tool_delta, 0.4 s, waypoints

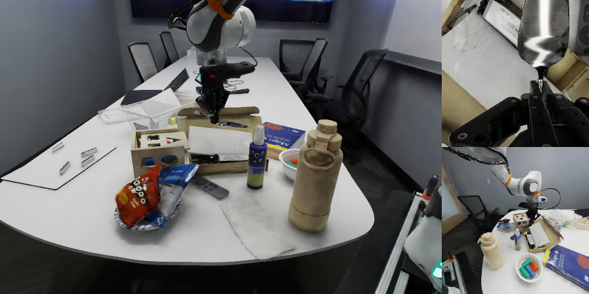R -13 279 788, 6 100 2, -67 6 -74, 7. Camera 448, 1 43 90, 100 -2 0

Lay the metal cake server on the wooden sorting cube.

R433613487500499516493
